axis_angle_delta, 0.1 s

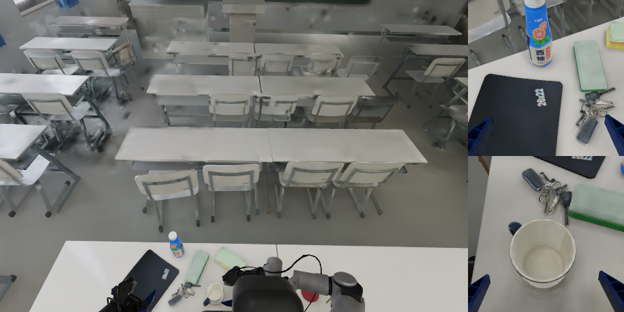R 263 75 131, 0 71 -71, 100 0 0, 102. L 237 418 245, 74 -30 -60, -38 -93 0, 102. Camera -65 54 1361, 69 -1 -72, 1 -100 2

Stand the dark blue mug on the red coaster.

right position: 0.0 1.6 -1.9; rotation: 0.85 -0.52 0.06 0.1; gripper: 10.2
